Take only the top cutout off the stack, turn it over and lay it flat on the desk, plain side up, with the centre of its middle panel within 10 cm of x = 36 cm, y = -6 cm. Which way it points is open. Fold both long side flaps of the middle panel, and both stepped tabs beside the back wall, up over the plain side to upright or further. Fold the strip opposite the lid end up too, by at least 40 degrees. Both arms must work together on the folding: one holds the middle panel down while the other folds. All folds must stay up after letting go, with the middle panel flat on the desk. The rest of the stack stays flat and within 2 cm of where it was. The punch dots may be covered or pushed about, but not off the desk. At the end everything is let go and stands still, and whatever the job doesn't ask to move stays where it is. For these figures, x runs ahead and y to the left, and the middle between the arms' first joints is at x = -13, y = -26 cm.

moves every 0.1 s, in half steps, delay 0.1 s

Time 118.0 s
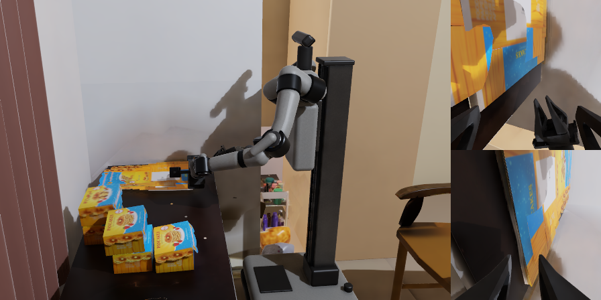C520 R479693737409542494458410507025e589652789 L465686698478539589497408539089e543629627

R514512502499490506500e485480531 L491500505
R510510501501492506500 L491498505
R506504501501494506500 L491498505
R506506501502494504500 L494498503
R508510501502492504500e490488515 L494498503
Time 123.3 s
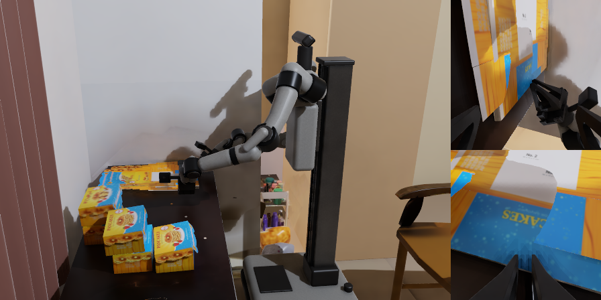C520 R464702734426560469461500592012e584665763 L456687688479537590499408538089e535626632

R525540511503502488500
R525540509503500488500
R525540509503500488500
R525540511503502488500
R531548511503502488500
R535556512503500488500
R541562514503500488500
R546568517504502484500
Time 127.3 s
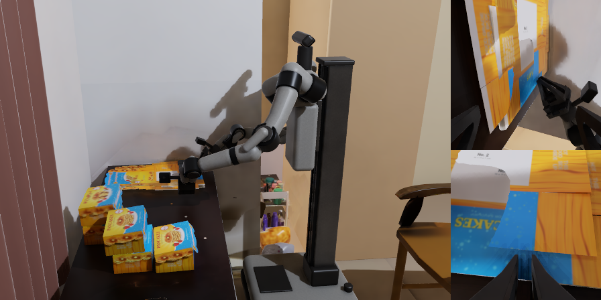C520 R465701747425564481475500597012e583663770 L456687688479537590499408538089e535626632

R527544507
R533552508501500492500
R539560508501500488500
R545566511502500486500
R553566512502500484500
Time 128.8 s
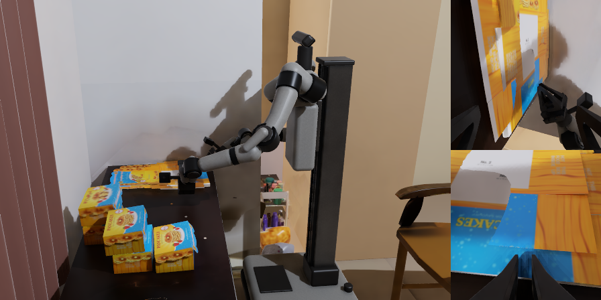C520 R471701750420556479474500597012e592660774 L456687688479537590499408538089e535626632

R545540513505502476500
R529526507504502478500
R514510503504502484500
R508492503501500488500
R504478500501500494500
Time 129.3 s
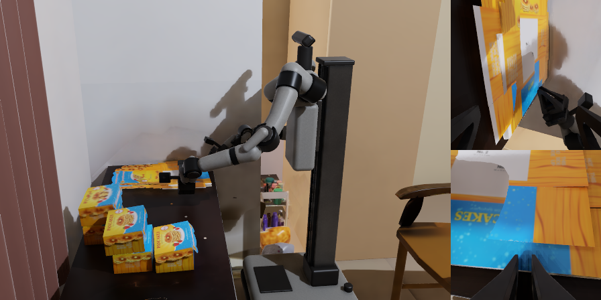C520 R474701751425563481475500597012e592659776 L456687688479537590499408538089e535626632

R502482500
R500492502
hold
hold
hold
R501494492509498511500
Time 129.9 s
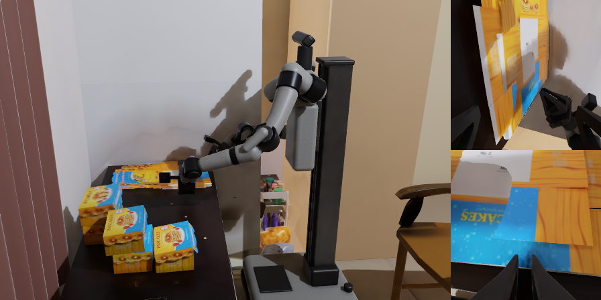C520 R475700750426565480475501597012e592659777 L456687688479537590499408538089e535626632

R500486482517492526500 L502500502
R509488473519488532500
R512494481521490530500
R516500482523488527500 L500500504
R518500482525486527500 L502502504
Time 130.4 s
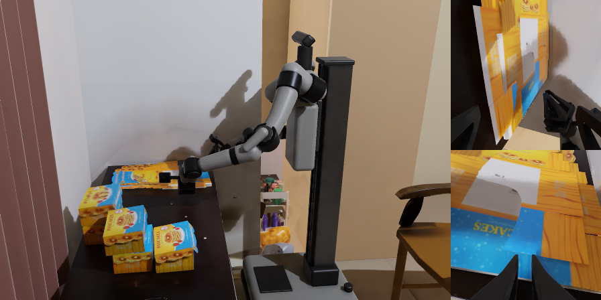C520 R474695746414548484471480594012e595657780 L456687688479537590499408538089e535626632

R521504488525484525500e519486512 L502500504
R527510491526482521500e521488510 L500500502
R529512491528480517500 L502504502
R529512491531478515500 L502504502
R526506487531480513500 L502506502
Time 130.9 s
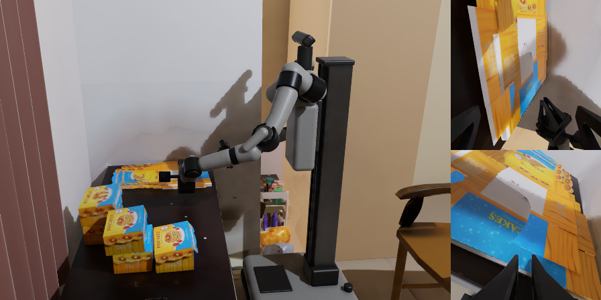C520 R479695744408533480465451580012e598653785 L456687689479537590499407538089e535626632

R524506484531482511500e507488513 L502502504
R518500480533482510500e505494507 L502502504
R515498475534484506500 L502502504
R509498473534488504500 L502506502
R501492474534490506500 L502504502
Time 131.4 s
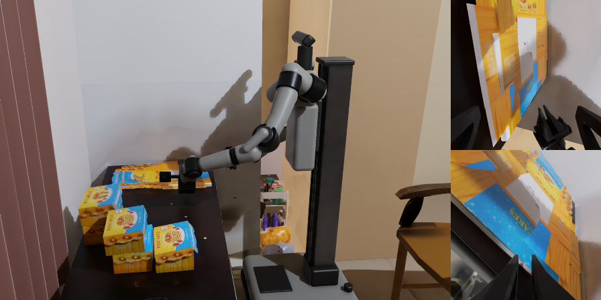C520 R483695740408531476461427556012e598651789 L456687690479537590499407538089e535626632

R492490479536492504500 L502504502
R488492481536494502500 L502504504
R486498482534496502505 L502504504498502498500
R488502485530496501505 L502502504
R489504489524498501500
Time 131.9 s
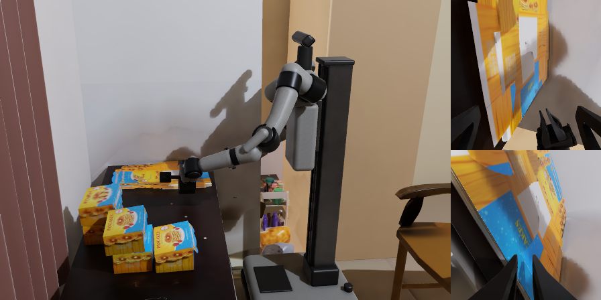C520 R482694734408534481461412529015e592651790 L457688690478537590499407538089e535626632

R491506493518498500510 L504500502
R490508495516500500509e475502503 L504500502
R490510497516500498505e474502503 L504500502
R490508495516498500500
R490508497514498500500 L502500502
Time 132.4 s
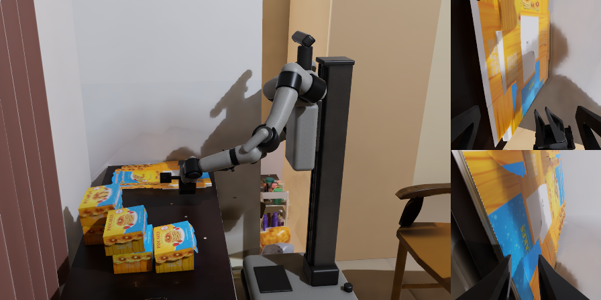C520 R480695732408537485461409513025e587652790 L457688690479538590498408538089e535626632

R496508496508500499500
hold
hold
hold
hold
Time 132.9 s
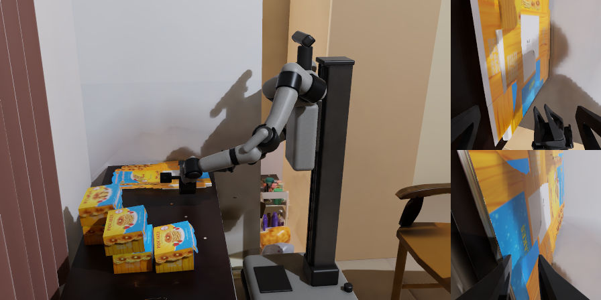C520 R479696732408537487461408508025e585652790 L457688690479538590498408538089e535626633

hold
hold
hold
L500504502
L499508506
L499510508
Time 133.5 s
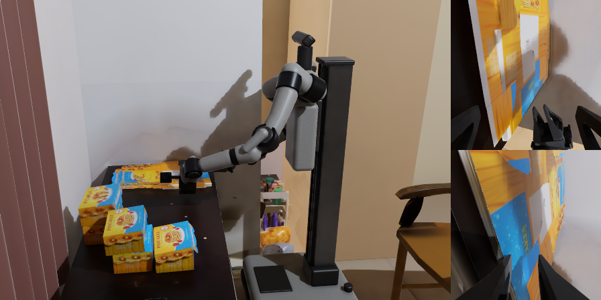C520 R479696732408538487461408508025e585653789 L457688691479538590498408538089e535626633

L499512506500498502500
L498512504
L496512502
L498512502
L498512500
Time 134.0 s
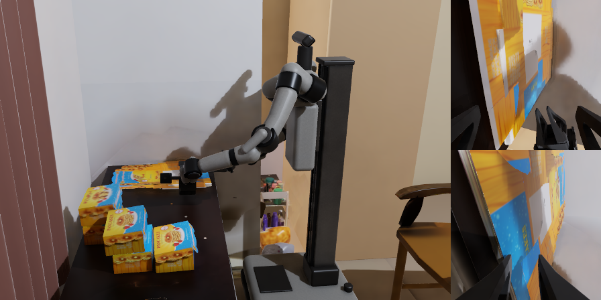C520 R479696732408538487461408508025e585653789 L457690692480539590499408539089e534627634

L498512500
L496512500
L496510502
L494510499
L494510499
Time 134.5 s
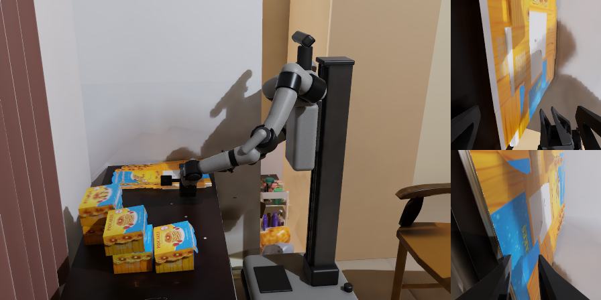C520 R479696732408538487461408508025e585653789 L457693692480539590499408539089e534628635

L494510499
L494508499
L494510499
L500500500500500500500
L500500500
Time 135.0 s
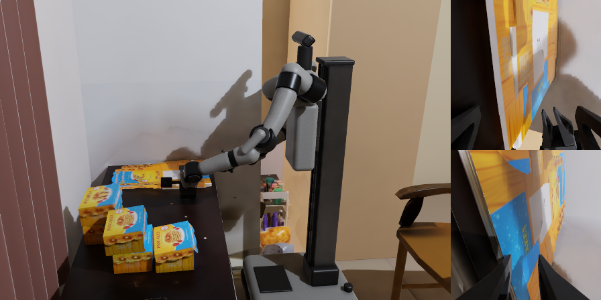C520 R479696732408538487461408508025e585653789 L457694693480538590499408538088e533628636

L498502496
L498502496
L498500504
L497500512
L494502517
L495502526
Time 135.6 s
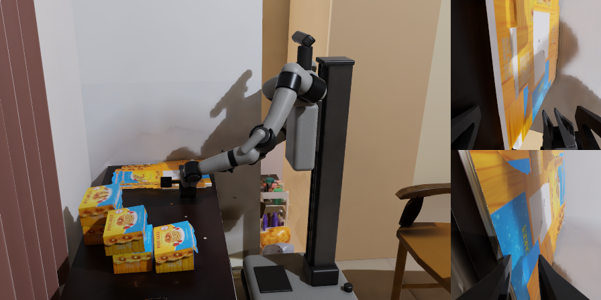C520 R479696732408538487461408508025e585653789 L457694693480539590498408540088e533628637

L495500532
L495502528
L496498522
L499494512
L496486504
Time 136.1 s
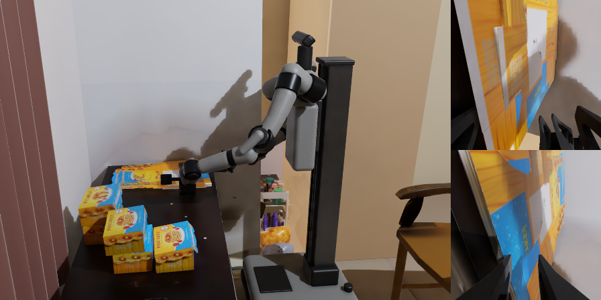C520 R479696732408538487461408508025e585653789 L457694699481539590498408539088e532629639

L496482502
L498480498
L498478496
L498468496
L500460498
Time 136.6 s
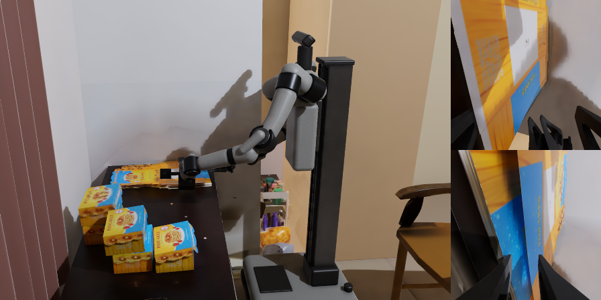C520 R479696732408538487461408508025e585653789 L456688701480538590499408539088e533629637

L500462498
L502470498
L500484498
L498494496
L500500496
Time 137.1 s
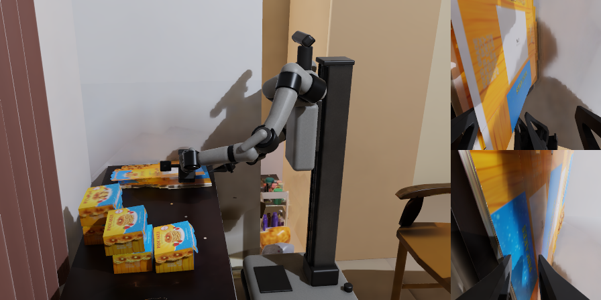C520 R479696732408538487461408508025e585653789 L456681702480538590499408539088e534628634

L501502494
L500500496
L500500496
hold
hold
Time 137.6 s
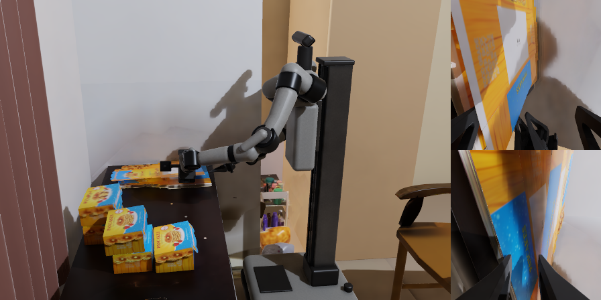C520 R479696732408538487461408508025e585653789 L456681701480538590498408539088e535628634

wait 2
R483494504496498498500
R465490508494496497500
R451488507496494502500
R454490499
R474500497
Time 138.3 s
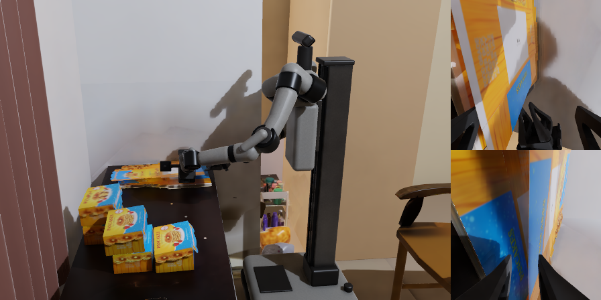C520 R473695733409538485460409509025e581653790 L456681701480538590498408539088e535627634

R477498493e474500501
R475502493e472500501
R474498495
R478496498
R488498497
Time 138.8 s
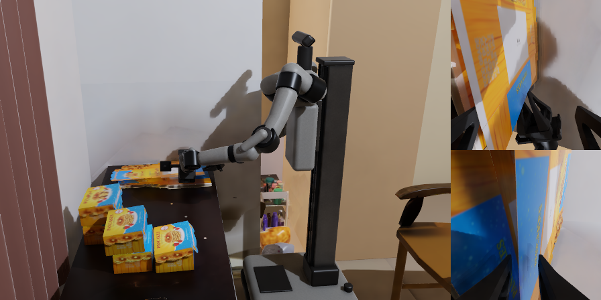C520 R466696733409538484460409509025e576653789 L456681701480538590498408539088e535627634

R492488497498500500487
R492476495498498498487
R494478495498498500481
R496488500500500502488
R502504502502500498493
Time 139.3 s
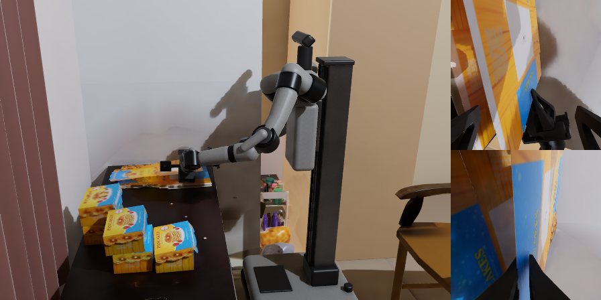C520 R464691731409537483461408510007e574653789 L456681701480538590498408539088e535627634

R504508502500500498493
R504510502500500496494
R504510502
R504510502
R504508502
R504508502
R504508500
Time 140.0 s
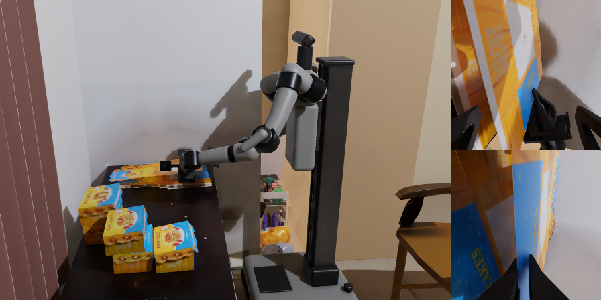C520 R464691732408537483462408510007e574653789 L456681701480538590498408539088e535627634

R504508500
R504506500
R504506500
R502504500
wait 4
R499484492501502510493 L509490473498498500500
R498466484504502521493 L518480446496496498500
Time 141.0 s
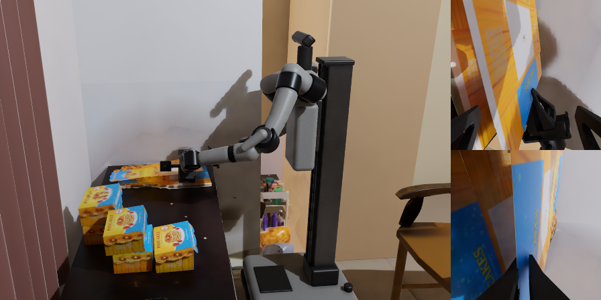C520 R464691732409537484461409510007e574653789 L456680701480538590499408538088e535627633

R493450475505504529493 L522484426492494497500
R486448478503502525494 L516494445492496497500
R483436472505502533495 L516492447487506505500
R480418464509504543500 L518486442480514514500
R483434470505502533500 L513490455487512511500
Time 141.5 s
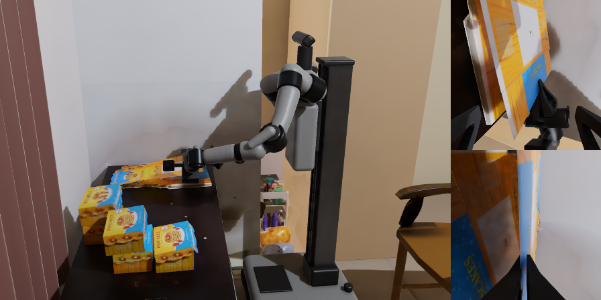C520 R465686727404524488475403504002e574656785 L461676688480543588500410544088e541622624

R483434470507500533500 L508484449487510511500
R480420466513502544500 L516480443482514514500
R484428466508500535500 L511486451487510511500
R485434468509500531499 L504486446487508511500
R486432464514500536499 L510490441485514512500
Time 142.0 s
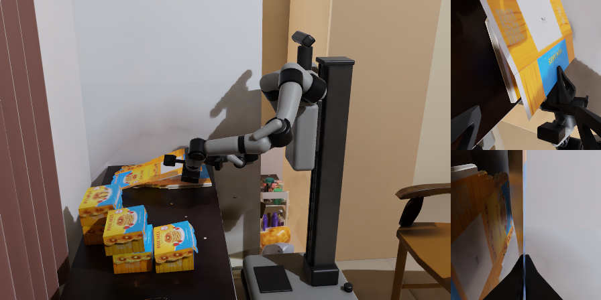C520 R464679720401507490493400497001e572659778 L464672676483552584514417554088e544616618

R490440463509498529499 L510492447487510509500
R492444461509496525499e491510471 L499486452487508511500
R493446453515496528499e487510468 L503486458487512513500
R494454441516492522499 L501482456486512515495
R499462437516490516499 L499480450486510515495
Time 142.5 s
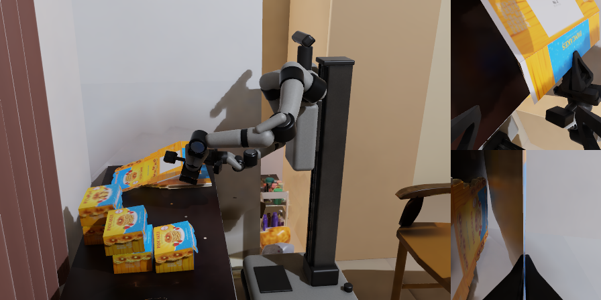C520 R464674710401494488507402484001e570661772 L466670664487559580527425560087e547610614

R494460445518492516499 L499474456490510517494
R494464443519492512499 L498470460490512517500
R492466443521490510499 L500466462490510517500
R490466443523490513499 L500462466490510517500
R488466444529492513499 L503462470492510517495
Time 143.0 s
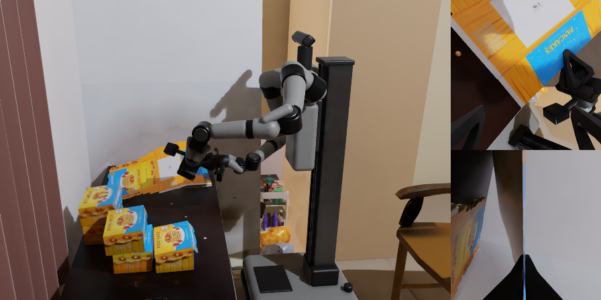C520 R466674697402497481509406467001e564660769 L467663655486563576542434562080e551602610

R488466442531492513499e436482497 L501460470492510517495
R486464442533492516499e424476498 L501460470492510517494
R479458449534494518499 L499458470490510517500
R477456453534498518499 L501460470488512517500
R482454448536496518499e343408485 L503460470488516517500
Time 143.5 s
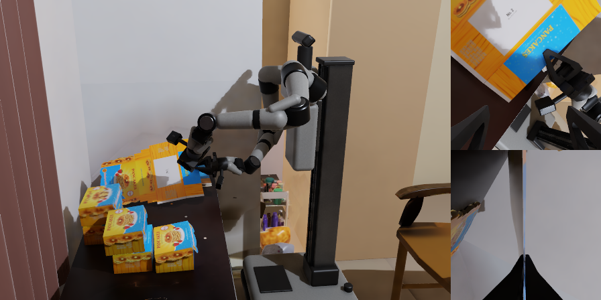C520 R465676686403503478511420441001e550655768 L468654649484566574556445562072e556594607

R475442455538494518499 L504464466488518517495
R462426464536496520499 L504468464488518517495
R476422461536496516499e399388465 L504474460486520515494
R488422461537494512499 L507478458484522514500
R488414466535494508499 L505480454482526516500
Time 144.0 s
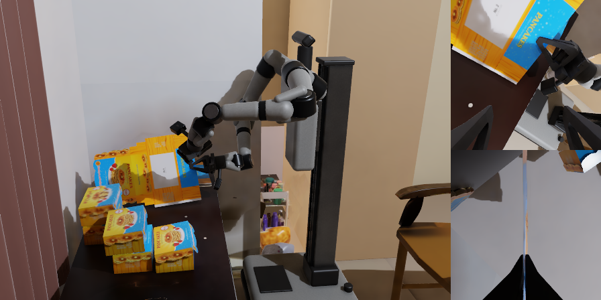C520 R462672681402508481512447416001e522632763 L470647641488571569572458555064e560588606

R495414471536492506499 L507484451482528516500
R498418480538492504499e452382493 L501486476491516509500
R495420489540496502499e457370487 L496492500496506500500
R492404479538494504499 L495496510
R497398468534490504499 L493496511500504498500
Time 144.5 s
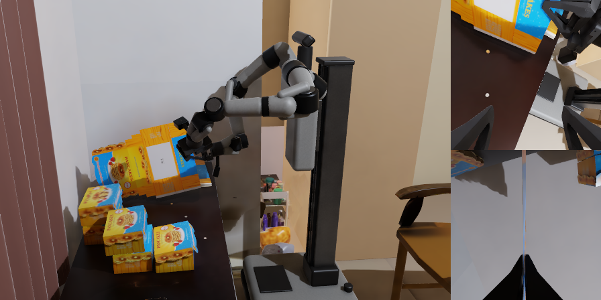C520 R461659681403519489507479403001e511608763 L471644636492576565583469546063e562585606

R501418476536492502499 L493498507498506498500
R498426484536494502499 L491500505496506498500
R504434480536494502499 L492496501496506500500
R509438477536492504499 L492496499496506502500
R515454475534490502499 L490496495496506504500
